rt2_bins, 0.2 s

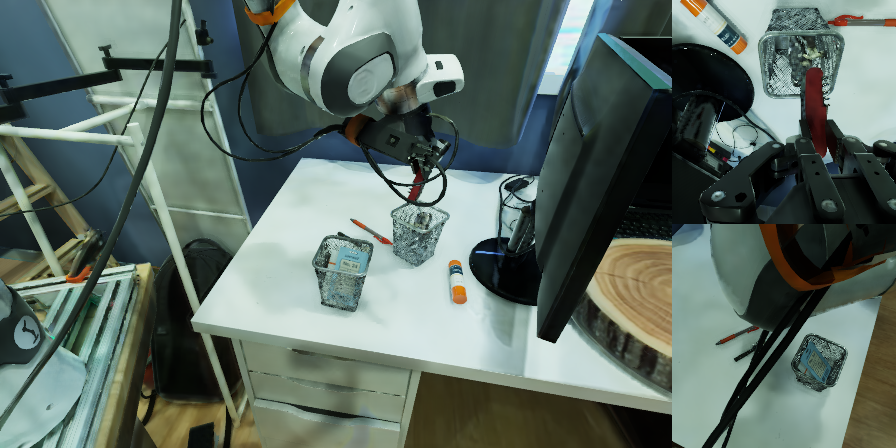R 632 220 215, 43 21 -88, -43 90 0, 20. Camera 308 -313 500, 23 79 -57, 96 -28 0

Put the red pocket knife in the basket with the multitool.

0 128 128 128 128 128 128 255
